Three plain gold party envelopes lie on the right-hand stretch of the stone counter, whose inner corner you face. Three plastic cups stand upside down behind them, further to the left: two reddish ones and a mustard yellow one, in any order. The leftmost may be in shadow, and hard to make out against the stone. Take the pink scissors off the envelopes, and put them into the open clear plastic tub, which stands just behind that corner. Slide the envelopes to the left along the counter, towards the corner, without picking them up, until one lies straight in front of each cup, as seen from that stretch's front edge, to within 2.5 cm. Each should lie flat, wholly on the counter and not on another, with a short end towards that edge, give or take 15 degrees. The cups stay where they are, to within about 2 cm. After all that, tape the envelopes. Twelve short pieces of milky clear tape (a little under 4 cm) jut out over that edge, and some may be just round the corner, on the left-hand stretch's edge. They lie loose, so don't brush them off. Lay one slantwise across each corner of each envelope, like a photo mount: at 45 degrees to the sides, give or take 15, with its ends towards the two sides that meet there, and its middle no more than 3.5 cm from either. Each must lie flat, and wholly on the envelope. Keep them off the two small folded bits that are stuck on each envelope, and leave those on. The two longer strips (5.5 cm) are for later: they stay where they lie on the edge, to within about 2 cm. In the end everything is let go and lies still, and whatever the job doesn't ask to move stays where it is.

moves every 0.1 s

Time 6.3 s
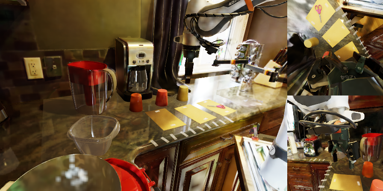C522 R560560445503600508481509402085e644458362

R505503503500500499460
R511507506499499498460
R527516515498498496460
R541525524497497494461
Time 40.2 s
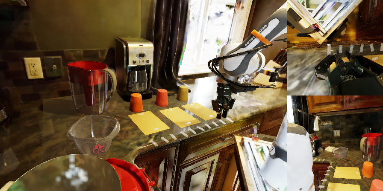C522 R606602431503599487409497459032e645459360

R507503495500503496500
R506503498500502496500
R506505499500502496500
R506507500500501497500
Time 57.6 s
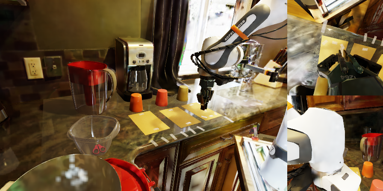C522 R588596448504600493428498430013e634458371

R509507599498459493490
R505508592498462494490
R503512571498471494490
R503514553498478495490
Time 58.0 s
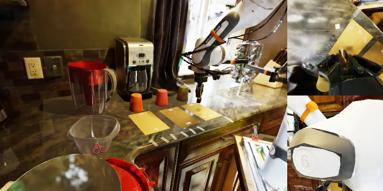C522 R590598472509600496456501410013e619462384

R503514532498487496490
R503512519498492497490
R502508511498495498490
R501505509499497499490
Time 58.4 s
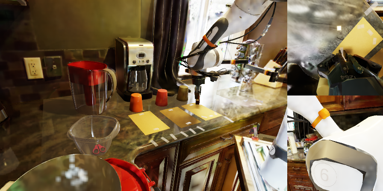C522 R591603476512599495463500407013e613465390

R501502508
R500499508
R500498507
R500497507
R500497507
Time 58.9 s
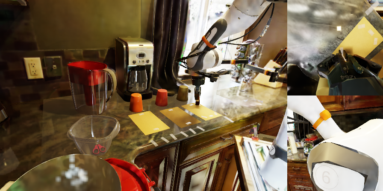C522 R591604476513599495463500407013e612466391

R500497507
R501498506
R501499504
R502500502
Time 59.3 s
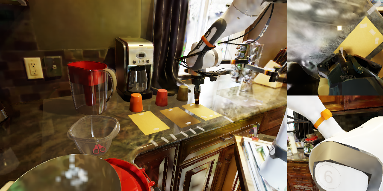C522 R590603478512599496464500407013e612466391

hold
hold
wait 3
R499499498
hold
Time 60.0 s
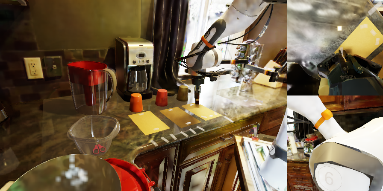C522 R591603478513599495464500407013e612466391

hold
hold
hold
hold
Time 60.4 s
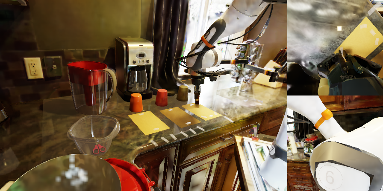C522 R591603478513599495465500407013e612466391

R500499500500500500519
R500499500500500500519
R500499500500500500519
R500498500500500500510
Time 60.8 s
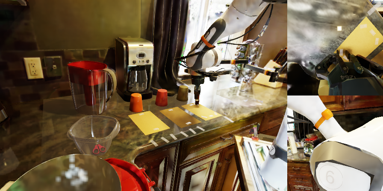C522 R591603478513599495464500407031e612466391

R500493500
R500487500
R499484493500501501500
R498483486501502501500
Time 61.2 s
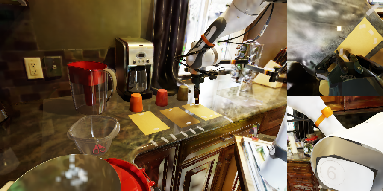C522 R590602478513599495464499407032e612466391

R494486466501507501500
R492491448501510501500
R489495427502513501500
R487496414502516501500
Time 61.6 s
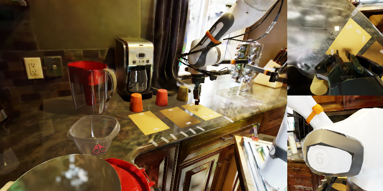C522 R587599466512599492454499411032e618462384

R484495407503517502500
R483494406504517503500
R483494407505518504500
R484494409506518504500
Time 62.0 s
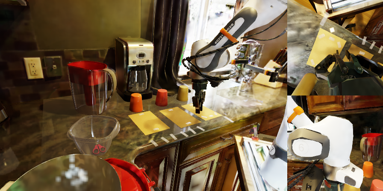C522 R581599442512599490441499419032e628459374

R486497416506517504500
R487499424506515504500
R492505444505512503500
R495511460505509503500
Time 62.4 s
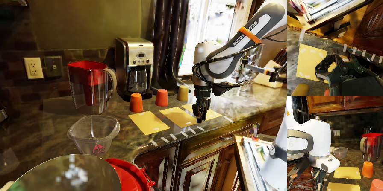C522 R576599418509599491429500429032e639458365

R498514478504506503500
R499514490503504503500
R499512496502502502500
R498510499502502502500
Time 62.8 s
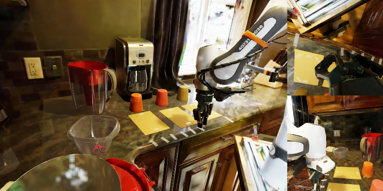C522 R576603413507599492426500432032e640458364

R498509500
R498508500
R498508500
R498507500
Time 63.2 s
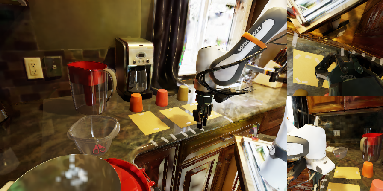C522 R576604413507599492426500432032e638458364

R499506499
R499506499
R498505499
R499504499
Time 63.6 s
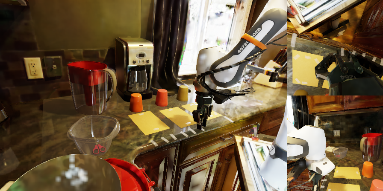C522 R575605413506600493426499433032e638458365

R499503499
hold
hold
hold
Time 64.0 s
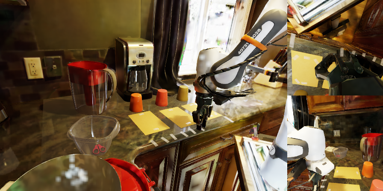C522 R575605413506600493425500433032e637458365

hold
hold
R501498500
R501496499
R501497499500500500469
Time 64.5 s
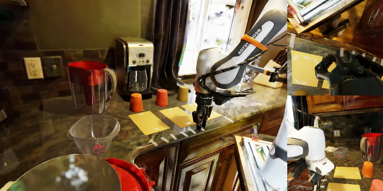C522 R575605413506600493425500433030e637458365

R501498499500500500469
R502490500500500500472
R503481499500499499482
R502473505500503499488
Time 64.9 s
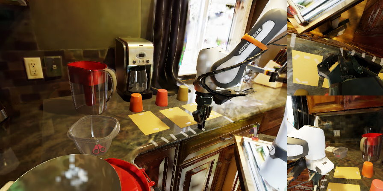C522 R575604413506600494425500434013e638458364

R502467513500506499488
R500471534500516500488
R500479550500524500490
R500487569499533499490
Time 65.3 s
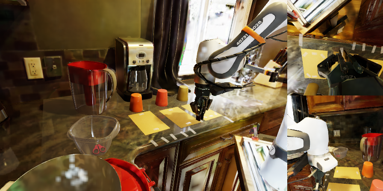C522 R574597422503600495415499447013e639458363

R499494582498539498490
R498499591497543497490
R496503596496544497490
R496506590496541496490
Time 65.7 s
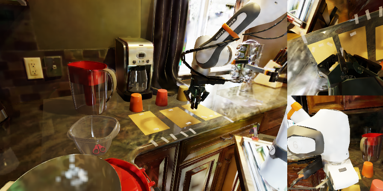C522 R574595444498600494401497483013e631458371

R496507584496538496490
R496510564497529496490
R497512547497521497490
R498512527497512497490
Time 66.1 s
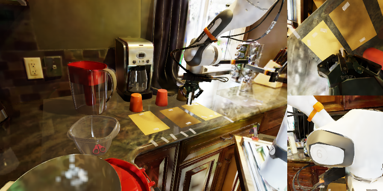C522 R573599465497600493402499518013e617462384

R500510515498506498490
R501507508498503499490
R501504505
R501500505
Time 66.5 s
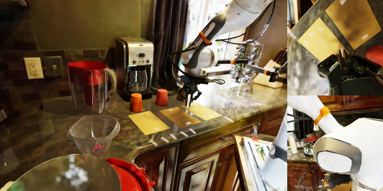C522 R573603467498600491402500522013e613464387

R501497506
R500496506
R500495506
R501496505
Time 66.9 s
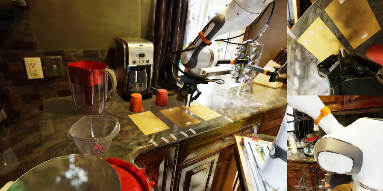C522 R573602468498600492403500523013e613464388

R501498503
hold
R500500498
R500500497
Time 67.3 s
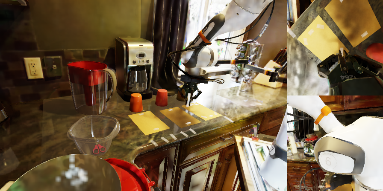C522 R573602469498600492403500523013e613464388

R500500497
hold
hold
hold
hold
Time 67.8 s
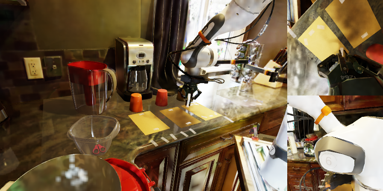C522 R573602468498600491403500522013e613464388

R500499500500500500519
R500499500500500500519
R500498500500500500519
R500498500500500500510
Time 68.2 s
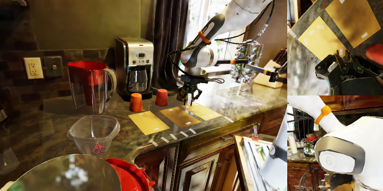C522 R573602468498600491403500522031e613464388

R500492500
R500487500
R499486492501497500500
R499486484501495500500
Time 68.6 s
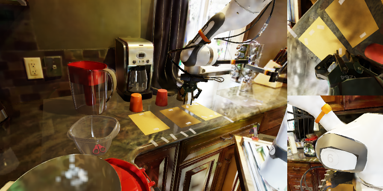C522 R573601469498600491402500522032e613464387

R497489461502487500500
R497492440503481500500
R495494417504474500500
R493494402506470502500
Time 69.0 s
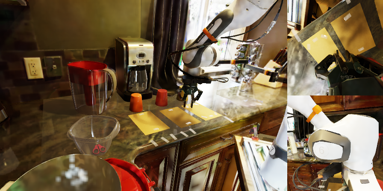C522 R570600453502599490400502503032e619461380

R492493395507467503500
R493492392507466504500
R495493401507468505500
R496495411507471505500
